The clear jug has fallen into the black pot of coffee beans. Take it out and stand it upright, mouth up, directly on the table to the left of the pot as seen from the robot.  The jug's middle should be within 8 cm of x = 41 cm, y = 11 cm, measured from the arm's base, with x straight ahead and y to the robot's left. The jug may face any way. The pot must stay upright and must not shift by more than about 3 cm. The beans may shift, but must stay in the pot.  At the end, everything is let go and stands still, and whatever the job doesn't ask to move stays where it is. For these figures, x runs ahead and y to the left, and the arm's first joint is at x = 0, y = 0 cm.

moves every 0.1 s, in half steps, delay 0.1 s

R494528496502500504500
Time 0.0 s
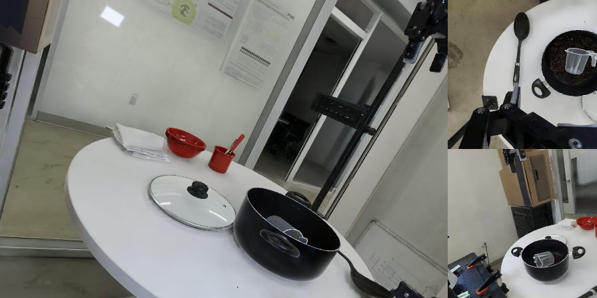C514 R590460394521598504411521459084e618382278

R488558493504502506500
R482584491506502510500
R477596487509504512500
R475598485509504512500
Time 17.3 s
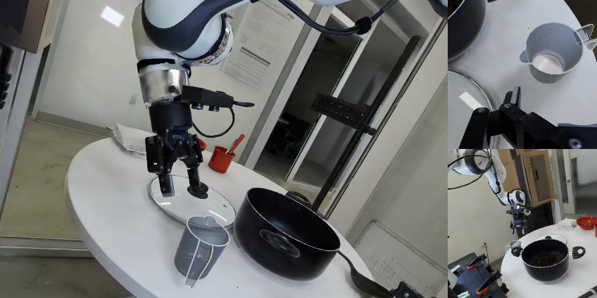C514 R508558367554580473456500410084e558433342

R512480489
R508478494
R504478498
R504480500
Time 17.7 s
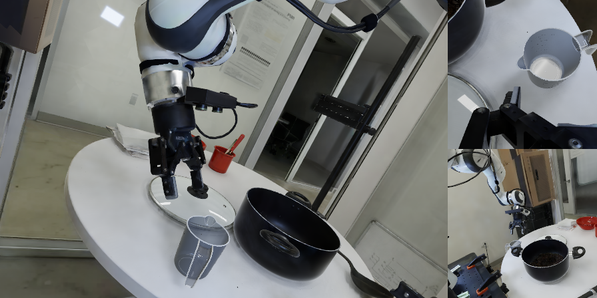C514 R509557366554579473456500410084e558431342

R506486502
R506492502
R506498502
R504502502
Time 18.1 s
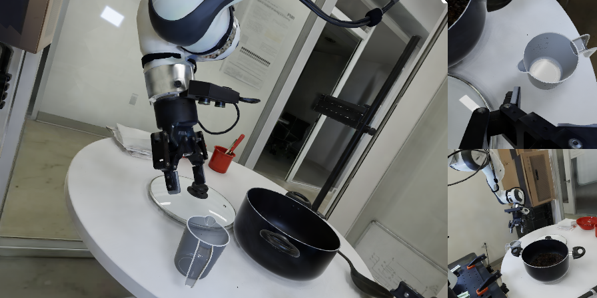C514 R509555366555579473456500410084e559429341

R502504502
R500504504
R498504504
R498504504
R498504504
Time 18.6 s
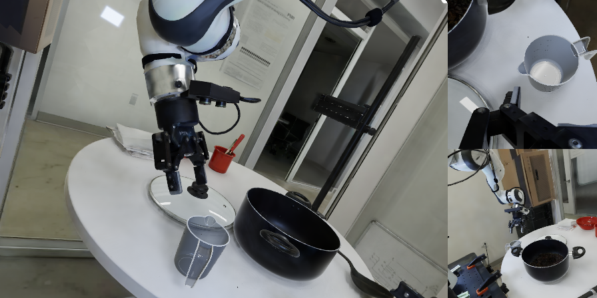C514 R510555366555579474457500410084e559429341

R498504502
R498504502
R496504500
R496504500
R496502500
R496502502
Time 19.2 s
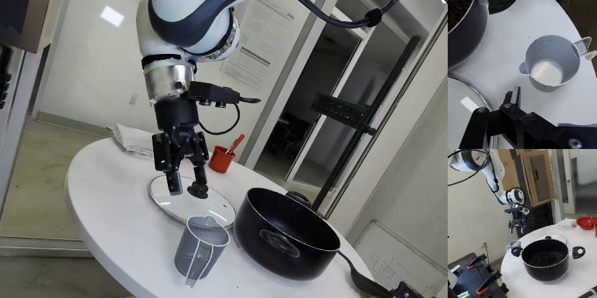C514 R510555366556579474457500410084e559430341

R496500502
R496500502
hold
hold
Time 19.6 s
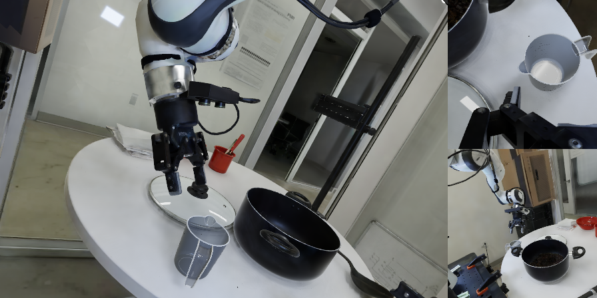C514 R509555366555579474457500410084e559430342

hold
hold
hold
hold
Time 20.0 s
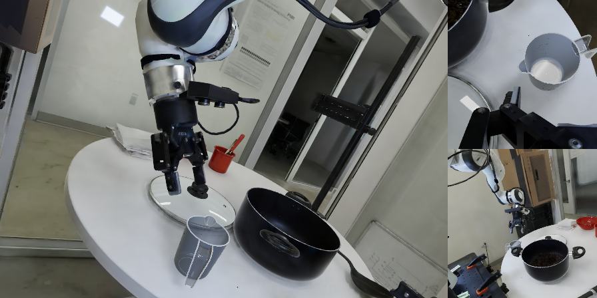C514 R509555366555579474457500410084e559430342

done
